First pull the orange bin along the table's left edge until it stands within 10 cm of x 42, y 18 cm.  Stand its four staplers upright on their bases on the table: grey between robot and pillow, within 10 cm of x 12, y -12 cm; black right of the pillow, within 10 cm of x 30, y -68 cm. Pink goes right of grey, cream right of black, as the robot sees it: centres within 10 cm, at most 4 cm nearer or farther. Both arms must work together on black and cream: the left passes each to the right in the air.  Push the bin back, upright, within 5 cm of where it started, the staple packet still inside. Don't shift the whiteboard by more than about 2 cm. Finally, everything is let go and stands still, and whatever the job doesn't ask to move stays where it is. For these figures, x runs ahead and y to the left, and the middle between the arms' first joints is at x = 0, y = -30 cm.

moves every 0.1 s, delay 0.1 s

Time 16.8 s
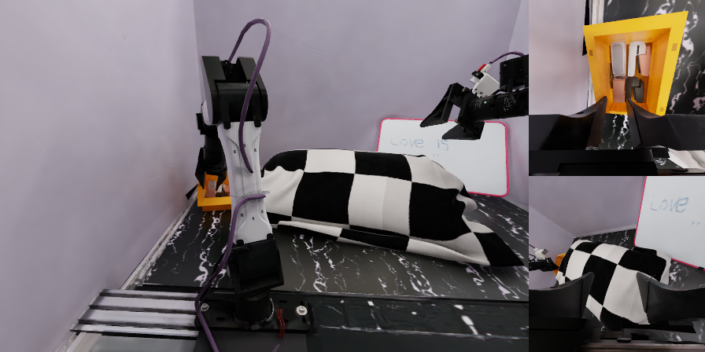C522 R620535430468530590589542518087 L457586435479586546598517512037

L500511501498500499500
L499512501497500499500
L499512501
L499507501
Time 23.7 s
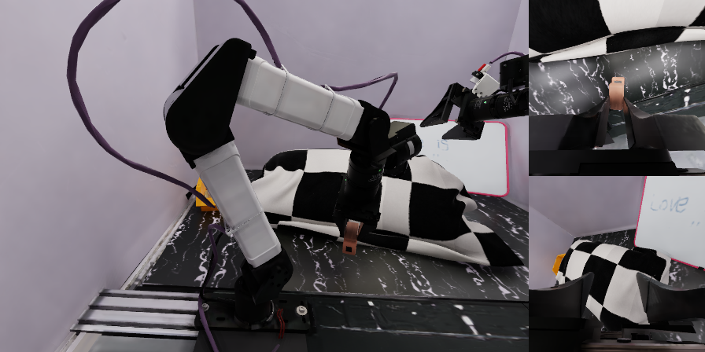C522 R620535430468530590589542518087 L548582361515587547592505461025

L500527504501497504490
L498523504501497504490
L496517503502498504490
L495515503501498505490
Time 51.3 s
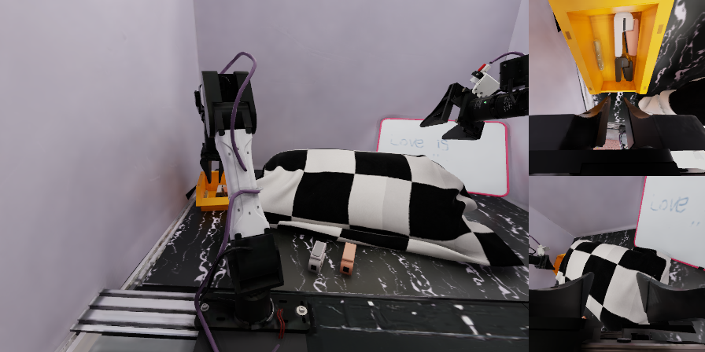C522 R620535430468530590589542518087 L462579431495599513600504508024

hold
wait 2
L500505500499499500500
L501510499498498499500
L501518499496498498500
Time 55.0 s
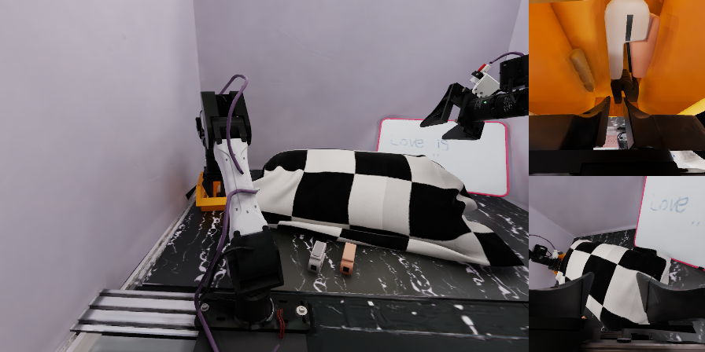C522 R620535430468530590589542518087 L463597430501600498600499510022

L500500499500500500495
hold
hold
hold
L500500499499500500482
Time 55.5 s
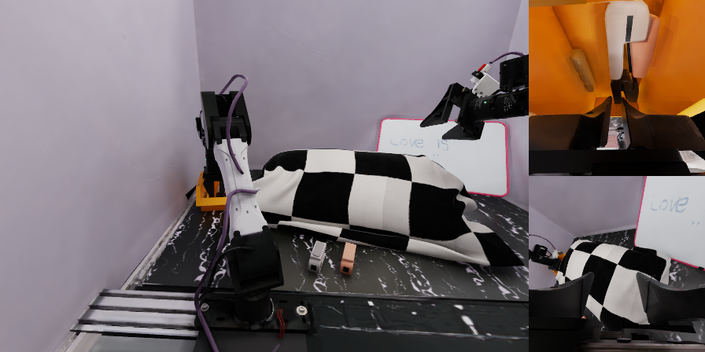C522 R620535430468530590589542518087 L463597430501600498600499510018

L500500499499500500482
L501500499499500500488
L501500499499500500488
L501500499499500500488
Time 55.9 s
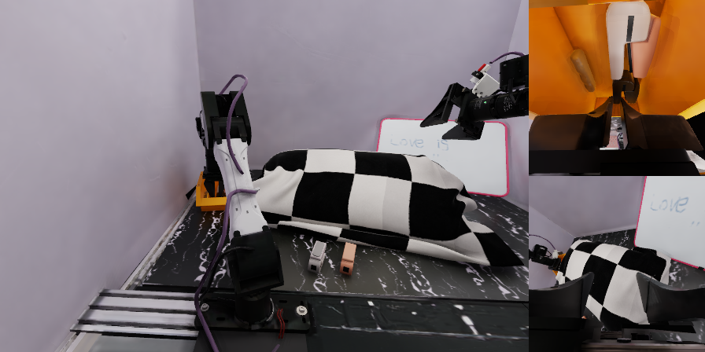C522 R620535430468530590589542518087 L462597430501600498600499510013

R495501497501499502463 L501488496502500500490
R489501495501498503463 L500477493504500501490
R483502492502497505473 L500462493507500502490
R479502489502497506500 L499448493511500504490
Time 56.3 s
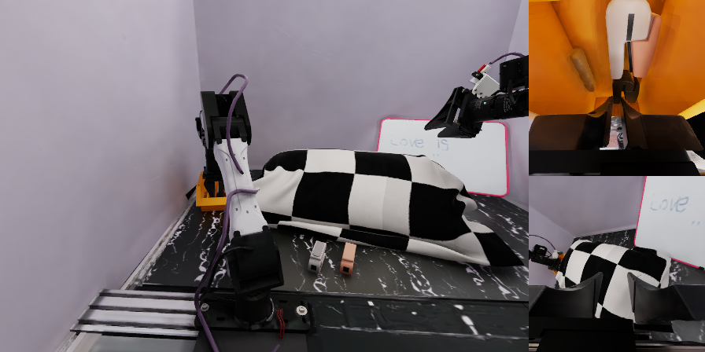C522 R620536429468530590589543518049 L463596429501600498599499510013

R478499488503496507500 L499442497513501505490
R477496488504496507500 L502438497515502505490
R478495489505497508500 L505440496514503504490
R477496489504497508500 L507447494513503503490
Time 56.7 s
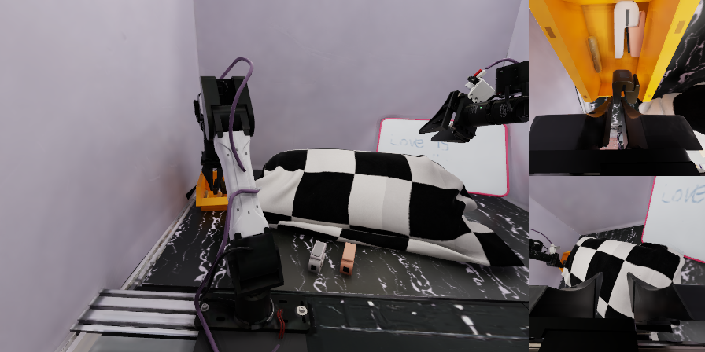C522 R613538426462527589585547522049 L462581429496599511599502511013

R477497488504497508500 L516451491512507501490
R478496489504497509500 L527454487512510499490
R478496489505497509500 L535455485512514498490
R484495492504498507500 L530465490510512498490
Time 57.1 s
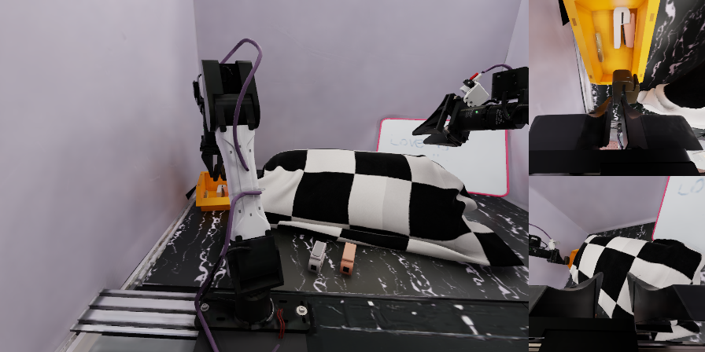C522 R606539423457523587581552527049 L465570426496598520600502508013

R484494492504498507500 L535466493511514498490
R483494492504498507500 L537469492511515497490
R480496489504498508500 L542468488511516496490
R483497490503498507500 L535470493511514497490
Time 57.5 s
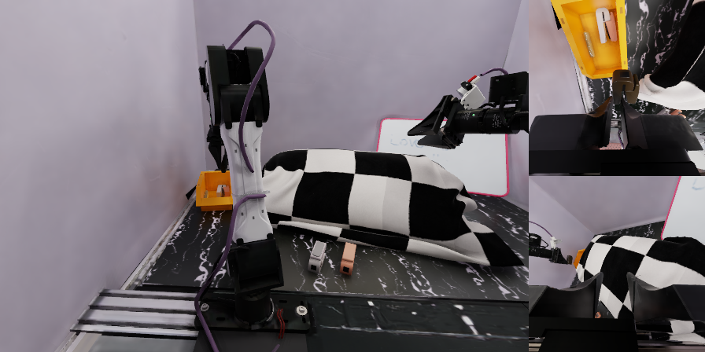C522 R601539420453519586578555531049 L473562422500596527600500499013

R484496491504499507500 L538470494512514497490
R484495491504499508500 L541474492511514497490
R481496489505498508500 L548477490511516497490
R485496491504498507500 L540480494510513497490
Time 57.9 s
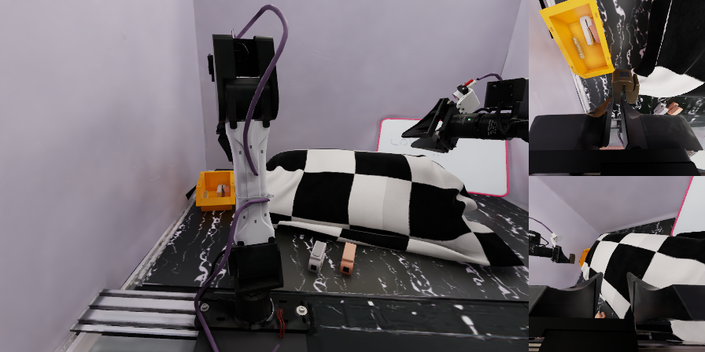C522 R596540418450515585574558534049 L482556419505594533599498489013

R485494492504498507500 L541480496512513497490
R484494492504498508500 L542482497513512497490
R480496489504498508500 L549485495513513497490
R484499491502498507500 L542485498512511497490
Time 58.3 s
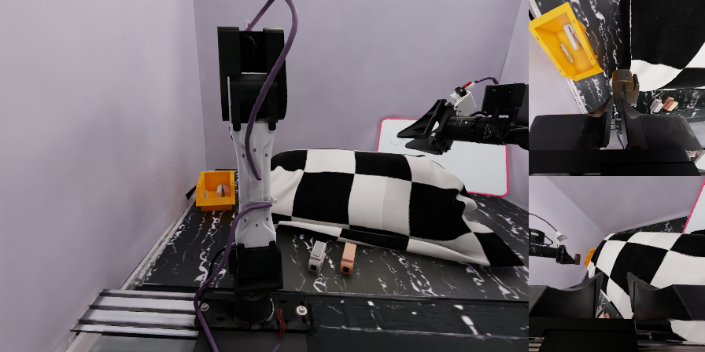C522 R591539415446509584570561538049 L493553416510592537597498478013

R484500492502498507500 L543484501513510496490
R484500493502499507500 L543487502513508496490
R480503491502498507500 L549490499513509495490
R484505492501498506500 L542490500511508496490
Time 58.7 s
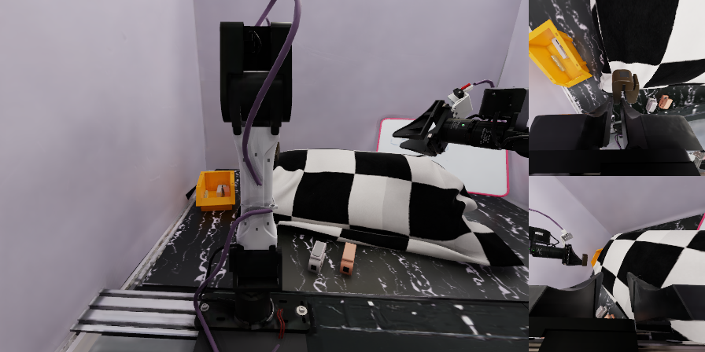C522 R586538413443505582565564541049 L505552414516590541595497468013

R485504493502498506500 L541487501513507496490
R485502493502499507500 L541487502513507496490
R480503490502498507500 L548490500514508496490
R483503492501498506500 L540489500512507496490
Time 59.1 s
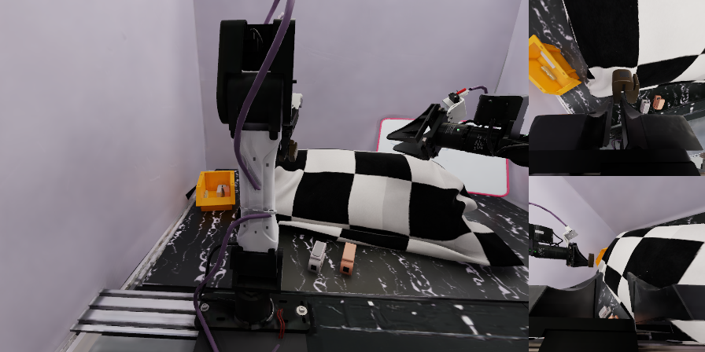C522 R581539410441501581561566544049 L516551411522587544592497460013

R485502492502498506500 L539488501513506496490
R485501493502499507500 L539487503513506495490
R481503490502498508500 L547488501514507495490
R484504491501498506500 L541488501512507495490
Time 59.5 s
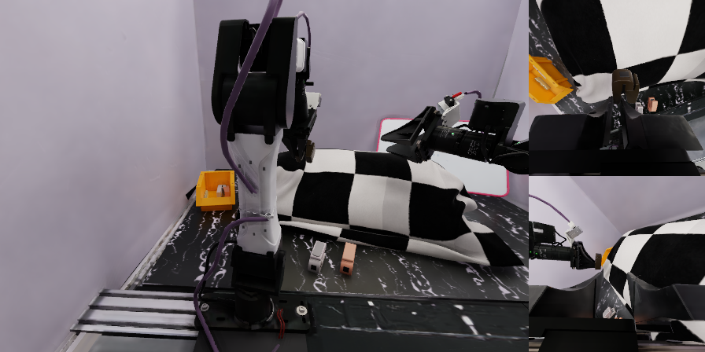C522 R576539408439496579556568547049 L527551409527584546588498453013

R487503493501498506500 L541487501513506495490
R490500494502499506500 L537487502513505495490
R489500493502499506500 L539487501513505495490
R489503492501499505500 L539487500512506495490
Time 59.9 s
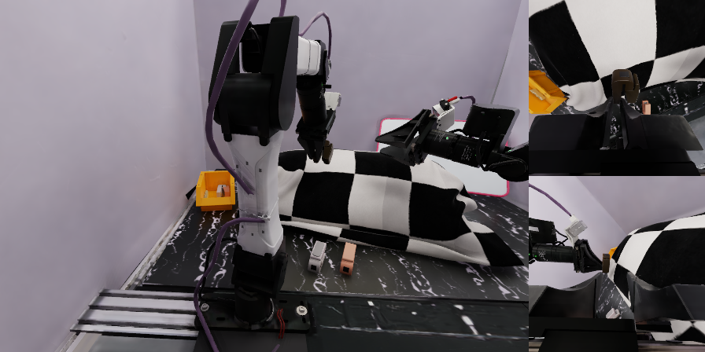C522 R572539406437492577552570549049 L538551407531582548585499447013

R492503494500499504500 L528486503511503495490
R494502496500500503500 L523487505511502495490
R495503496 L520488505510502495490
R494504496500499502500 L521489504510502495490
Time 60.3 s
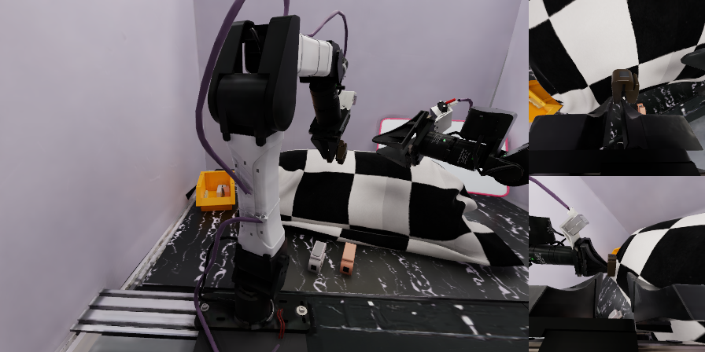C522 R571539405437490577550570551049 L544550407534579550583500444013

R494505495 L521488503509503495490
R495505496 L519489503509502495490
R495505495499499502500 L518489503508502495490
R496505495 L518489503508502496490
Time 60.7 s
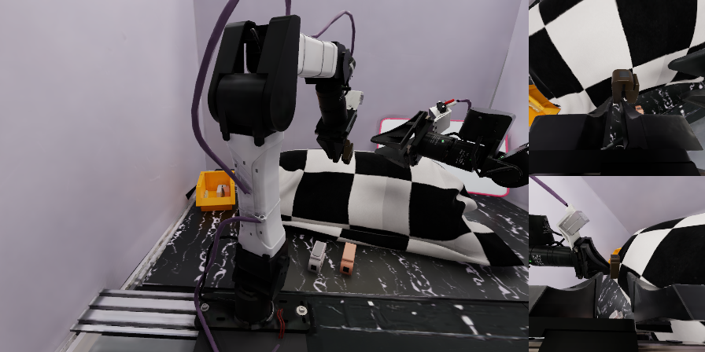C522 R569539405436488576549570552049 L548550406536578551581501442013

R496506496 L518490503508502496490
R496507496 L515490504508502496490
R497507497 L513490505507501495490
R497507497 L510491506507501496490
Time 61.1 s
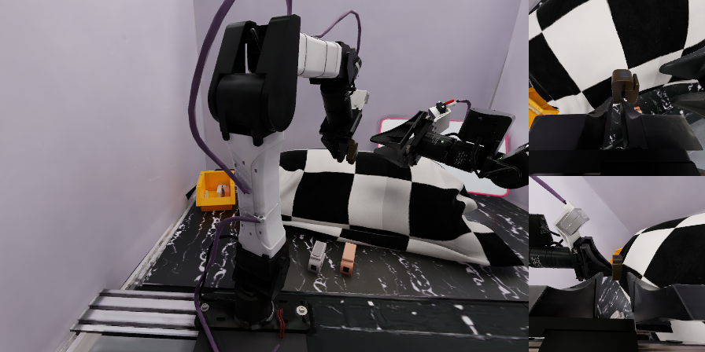C522 R569539405436488576548571552049 L550549406537577552580501441013

R498506497 L509491505506501496490
R498506497 L509492505506501496490
R499506497 L509492505506501496490
R499504499 L508492504506501496490
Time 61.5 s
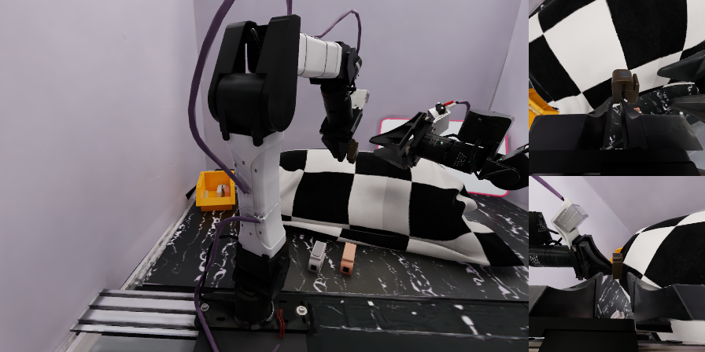C522 R568540404436488576548571551049 L551549406538576553580502441013

L506492503505501497490
L504492502504500497490
L501492501503500498490
L500496501
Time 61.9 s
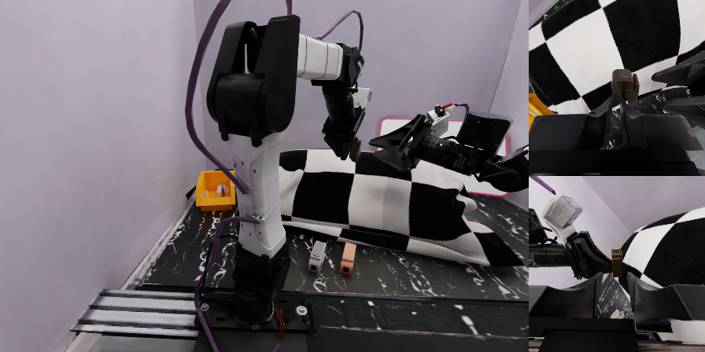C522 R568541404436488576548572551049 L553548407540573556580502440013

hold
L499502499
L499503499
L499503499
L499503499
L499503499
L499503499
L499502499
L499502500
hold
R499501497500500500494 L507502493499503501490
R499503494500500500494 L514502489499505501490
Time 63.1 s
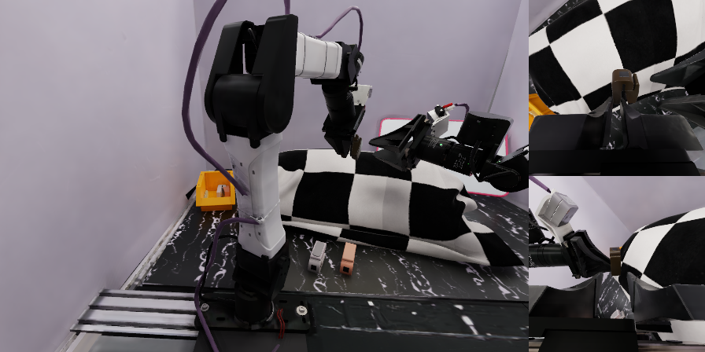C522 R568541404436488576548572551049 L553547407541572556580502440013

R499503494500500500495 L515501487499506501490
R501504496 L515501487499506501490
R503503498 L512502489499505501490
R503502499 L511501490499504501490
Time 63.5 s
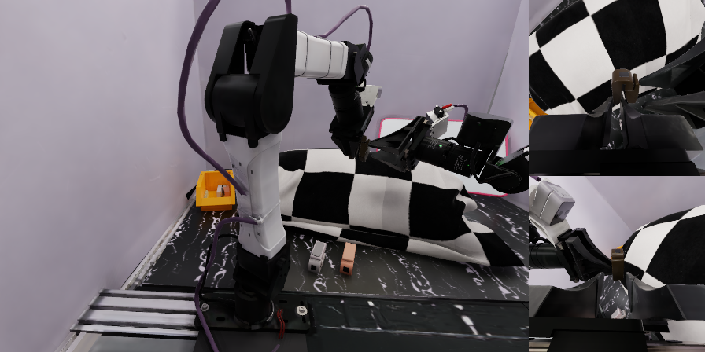C522 R567541402436488576547572551044 L557547403544572554576502435013

R503502499 L510501491499504501490
R503502499 L506501494
R503502499 L505501495499502501490
R502499500 L506501495
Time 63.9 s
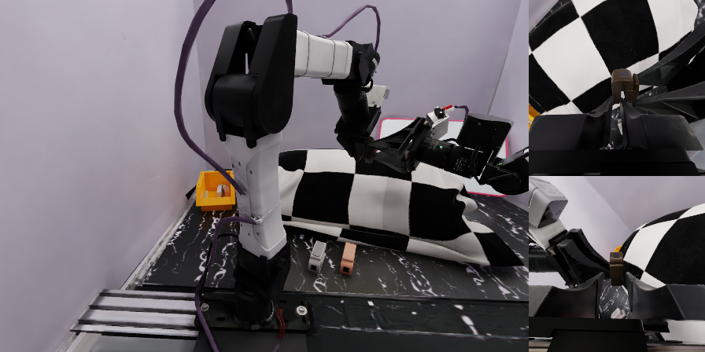C522 R567542402436489576548572550044 L560547401546572552574502433013

R501498500 L508501493499503501490
R501497500 L508501493499503501490
R501497500 L505501496
R501497500 L503501498
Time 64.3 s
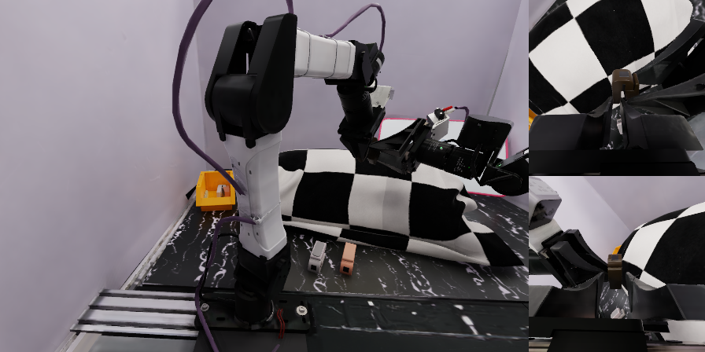C522 R568542402436489576548572550044 L562547400547572551572502431013

R501498500
hold
R500500501500500500460
R500501501500500500460
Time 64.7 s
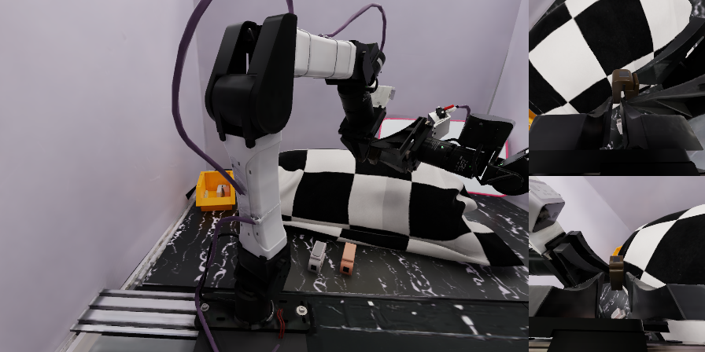C522 R568541402436488576547572551032 L562547399547572551572502431013

R500501501500500500468
R499500500501499500476
R499500500501499500476
R499499500501500500476
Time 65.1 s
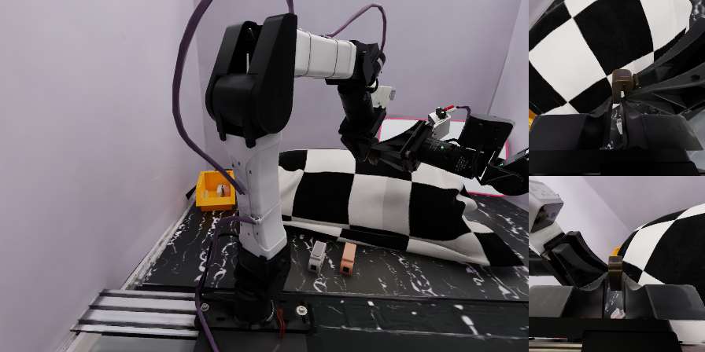C522 R568542402437489577548572550024 L562547399547573550572502431013

hold
hold
hold
hold
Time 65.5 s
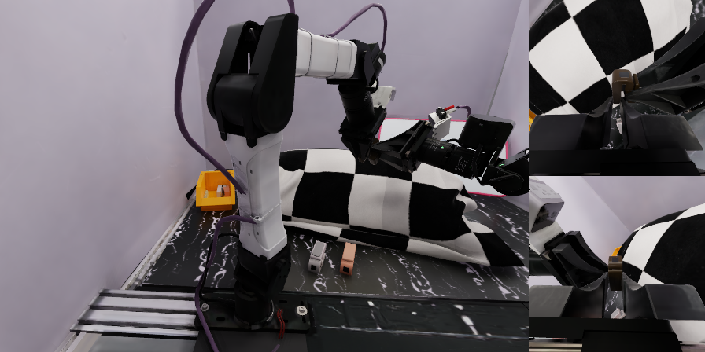C522 R568542402437488577548572550024 L562547399546573550572502431013

L500500499500500499514
L500500500500500499506
L501500499500500499505
hold
hold
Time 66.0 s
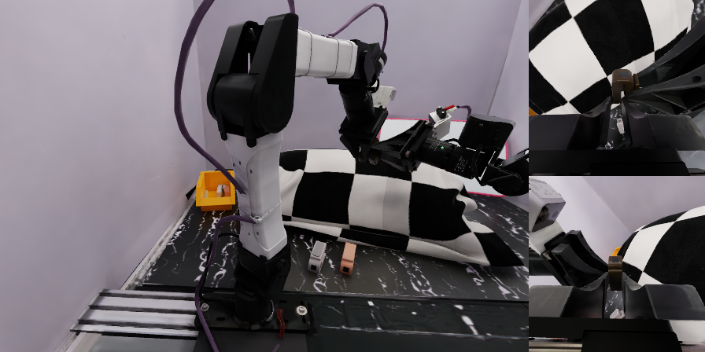C522 R568541403437488577548571551024 L562547399546573551572503431018

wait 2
R508500509499503501490
R517500518499506501490
R532501519496507497490
R544503519493507494490
R546503514492507492490
R547504504490504490490 L488501507500498501506
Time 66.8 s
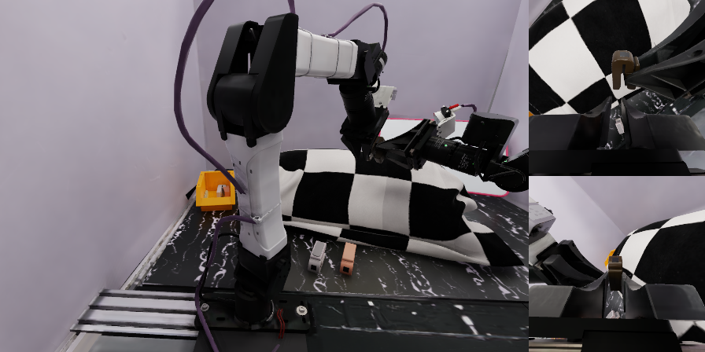C522 R578540408443491581554571546025 L562548399547573550572501430018

R544512497486501487490 L477501512499496501506
R545520496483500484490 L469501517499494501500
R546522496482500484490 L460501520498493502500
R544519496483499484490 L457501518497494503500
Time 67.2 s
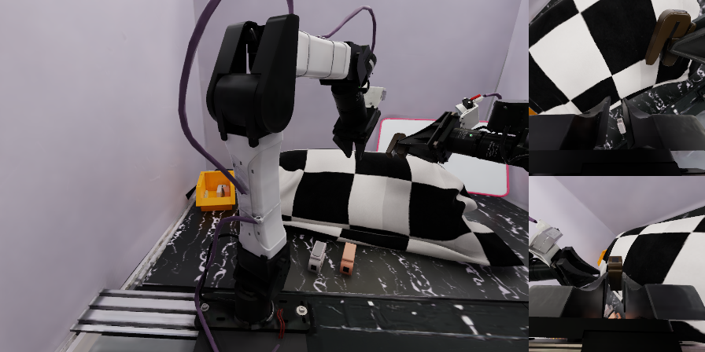C522 R592541408445505584562569537024 L556548404544573551576499436023

R542516494483499484490 L455501517497494504500
R531512493487498488490 L465500511497497504500
R531511492487498488490 L465499511497497504500
R534511491486498488490 L465499512497497504500
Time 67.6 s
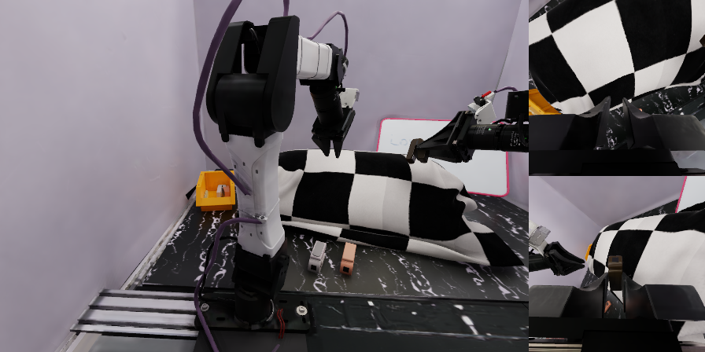C522 R603545409448521583570565528024 L545549409539576552581498442023

R541509492485499487490 L458498517496496504500
R534504493489499490490 L466497515497497503500
R533505490489498489490 L467499515497497503500
R533508488488498489490 L466500514496497503500
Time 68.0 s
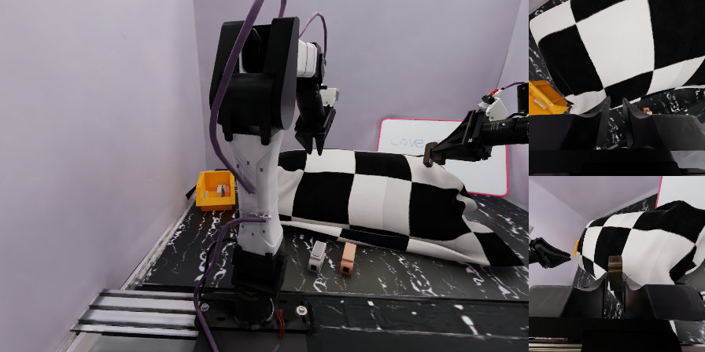C522 R614547409452534581577560520024 L534550415535577553586497448023

R539508488486498487490 L460500518495496504500
R534506491488500490490 L466498516496497504500
R532512489487499490490 L467500515496497504500
R531517487485498489490 L467501513495498503500
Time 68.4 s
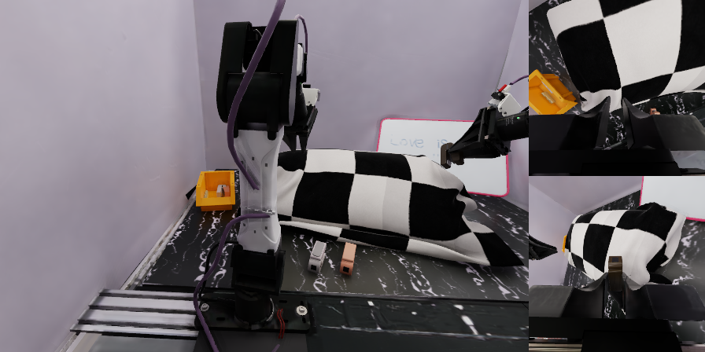C522 R625547408457546578583553514024 L524550421529579553589497455023

R537517487484499488490 L460500516495496503500
R531511489488499491490 L465499514496496503500
R530513487488499491490 L466501512495497503500
R528515485487499490490 L467501512495497503500
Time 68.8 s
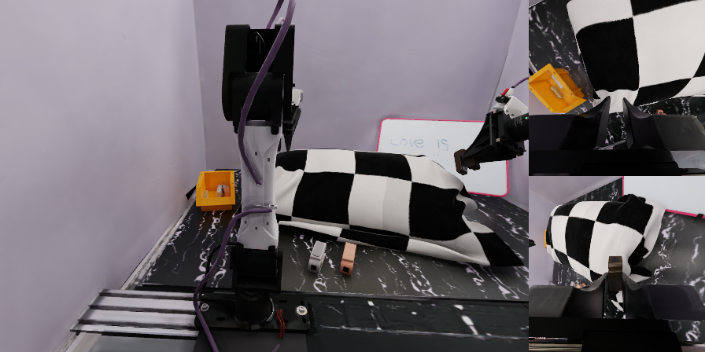C522 R635551407464558573589546508024 L513551426525581553592497461023

R534517486485500489490 L460500516495496503500
R528513488488500491490 L464501513495496503500
R529517487487501490490 L465504511494496503500
R529519485487501489490 L466506510494496502500
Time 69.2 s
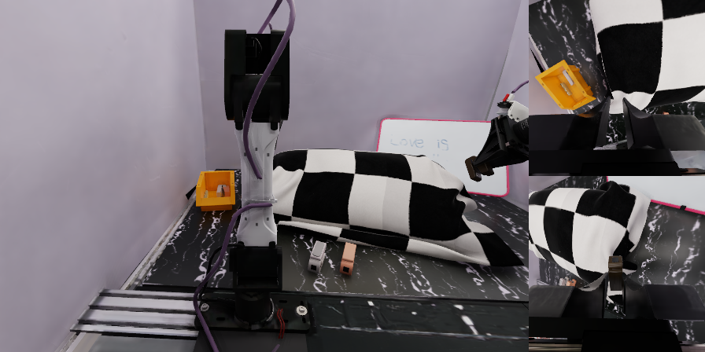C522 R642556406469568567592538505024 L503551432520583552595497468023

R534521486486502488490 L461508513494495502500
R529517487488503490490 L466507509494495502500
R528520486488503490490 L466511508494495503500
R526522486488503489490 L467513507493494503500
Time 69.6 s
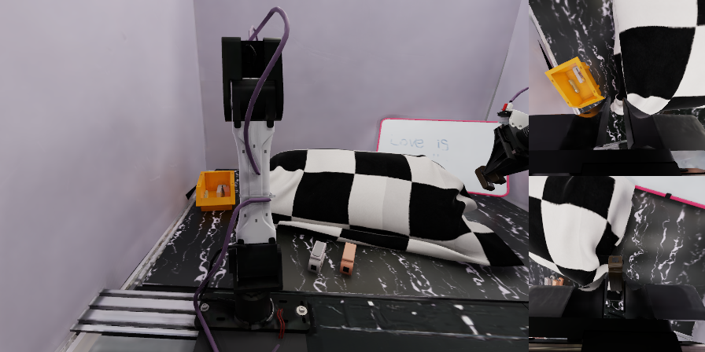C522 R650562405477577560596529500024 L493554437516585550597496475023

R530526485487504488490 L461515510493493503500
R526522486488504490490 L464514508494493503500
R526525484487504490490 L464519505493492504500
R527529482486504489490 L465522503492492504500
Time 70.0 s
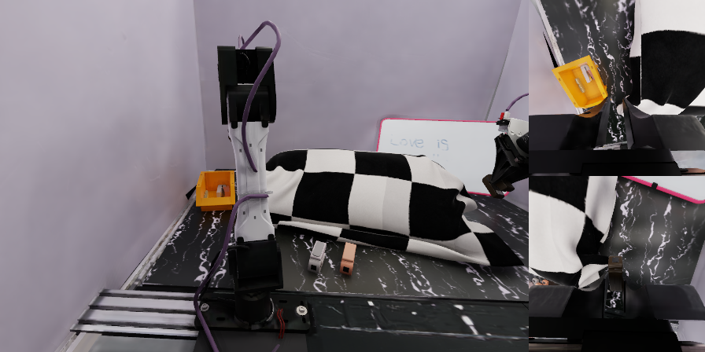C522 R656568404486582555598518497024 L484559441512587547598496483023

R529534481484505488490 L462524507493490505500
R525531481485504490490 L467520506494491504500
R523529481486504491490 L466523504493490504500
R522525482488504491490 L467521506495489504500
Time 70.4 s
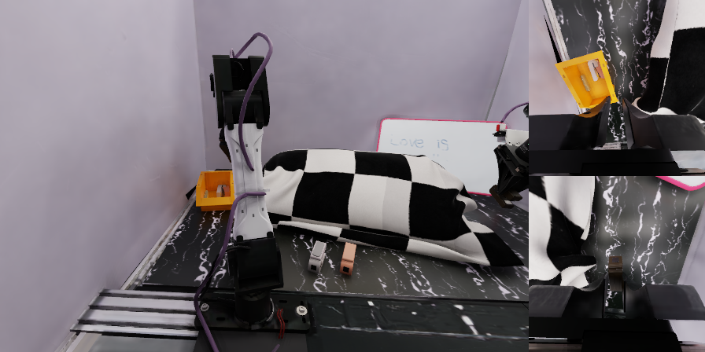C522 R662575402495588547600508494024 L476567443507591542600497491023

R521523483489504492490 L467521509496489504500
R520523483489504492490 L467521508496489504500
R515517484491504495490 L475514506497492504500
R511512485493503497490 L478509505498493504500
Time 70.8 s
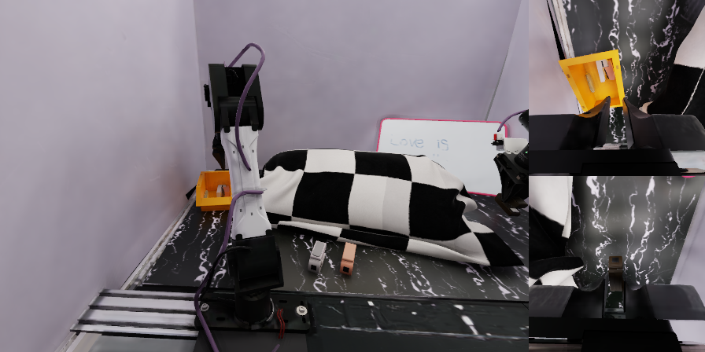C522 R666580401502591542600501493024 L469575445502593538600498499023

R508508486494503498490 L481505505499494504500
R506507486495503499490 L480505506499494504500
R506507486494503500490 L480507505498494503500
R505507486494503500490 L481508503498495503500
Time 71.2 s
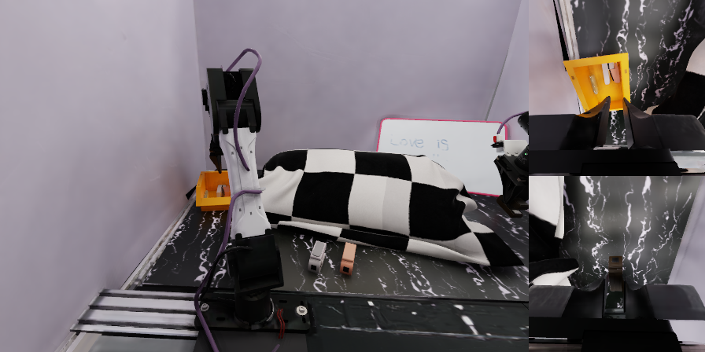C522 R667581401504591541600499492024 L467577446499593537600499503023

R504506487495502500490 L483507502498495503500
R501506488495501500490 L484505501498495503500
R499505490496500501490 L484505502498495503500
R499501494 L484505502498496503500
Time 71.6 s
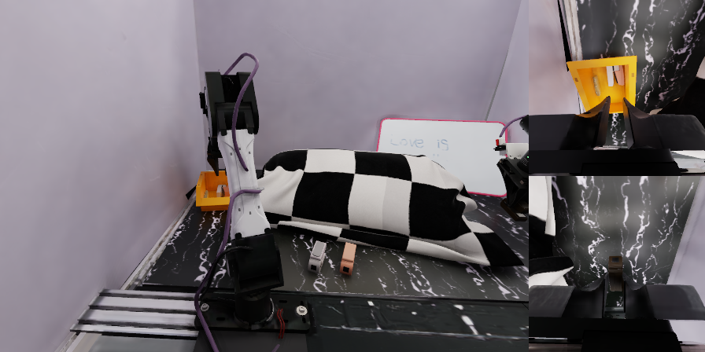C522 R668582398505592538600499490024 L465579447498593536600500506023

R500499498 L486504501498496503500
L488501500499497502500
R499498501 L490499500499498502500
R499498502 L491498500
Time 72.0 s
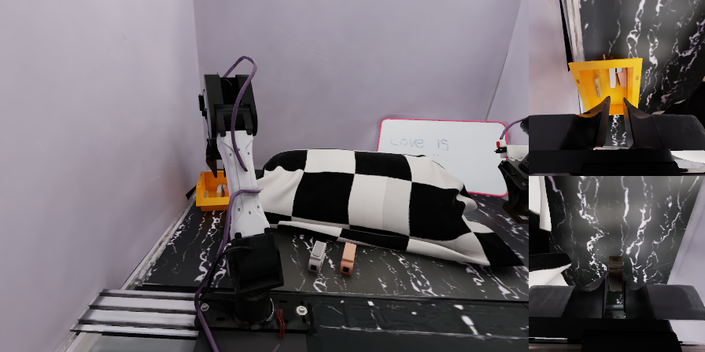C522 R668582397504593536600499490024 L463580447497594535600500508023

R499498502 L491498500
R499498502 L491499500
R500498502 L492500499
R500498502 L495501497
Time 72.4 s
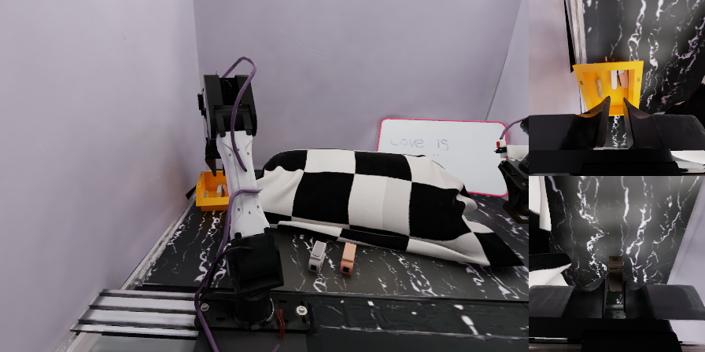C522 R668582397504593536600499490024 L462579449496593537600501509023

R500498502 L498502495
R500498502 L501501495
R500498502 L502500496
R500498502 L502500498
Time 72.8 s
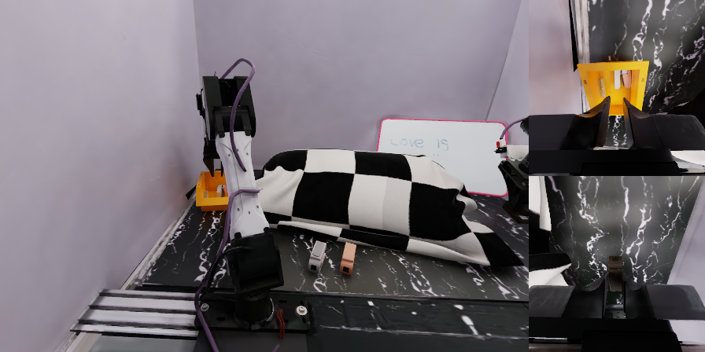C522 R668582397504593536600499490024 L461580448495594535600502509023

R500498502
R500498502
R500498502
R500499502
R500511502496500501490 L499503500500499500500
R500523502491500502490 L498507500499499500500
R500533501487501503490 L498516500497499499500
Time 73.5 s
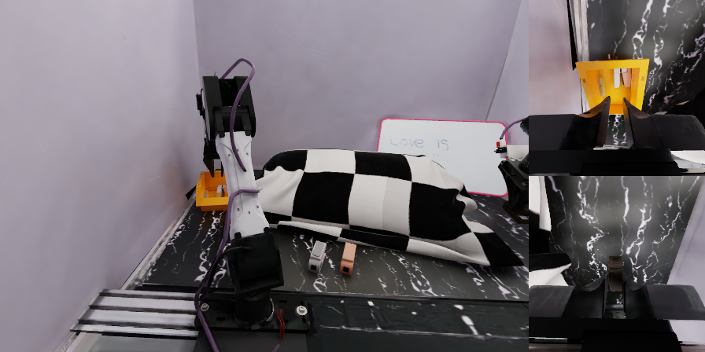C522 R668584397504594535600499490024 L461580447495594534600502509023

R500539501485501503490 L499525500495499498500
R500534501486501503490 L499532500493499498500
R500527502489501502490 L499532500494499498500
R501517503493501501490 L498521501496499499500
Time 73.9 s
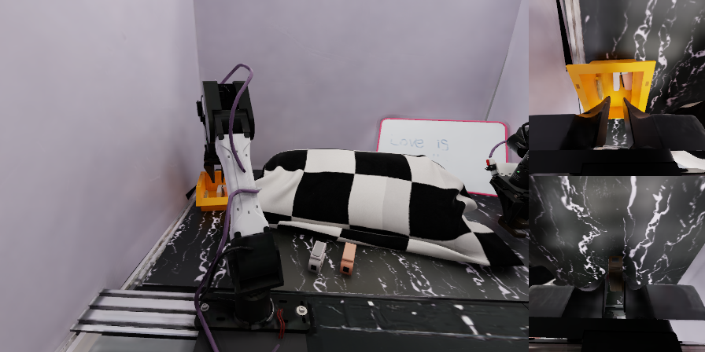C522 R668595397500598520599502490024 L461588447497596528600500509023

R501509501496501500490 L498515501498499499500
R501504500 L498512502498499499500
R501502501 L498513502
L498512502
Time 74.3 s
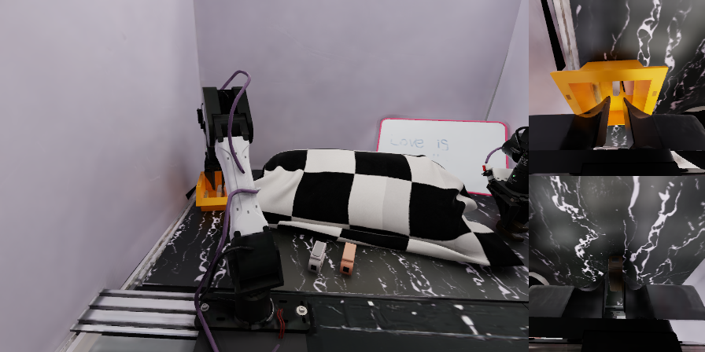C522 R668597397499598517599502490024 L461592447498597525600500509023

R500502501 L499511499498499499500
L499510500
R500502499 L498513500498499499500
R500502499 L498514500
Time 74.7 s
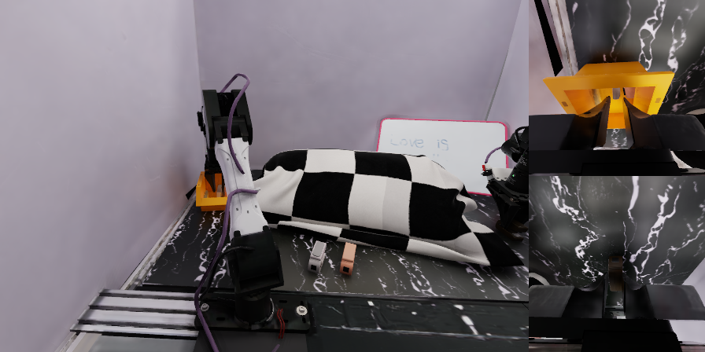C522 R669597397499599517599502490024 L461594447499597523600499509023

L498512501
L498507501
L498504502
L498503502
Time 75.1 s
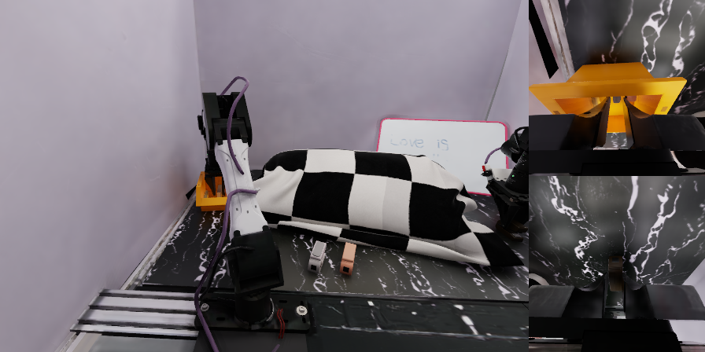C522 R669597397500599517599502489024 L461597446499598522600499509023

L498503502
L498503502
L498503502
L498503502
L498503501
L499503500
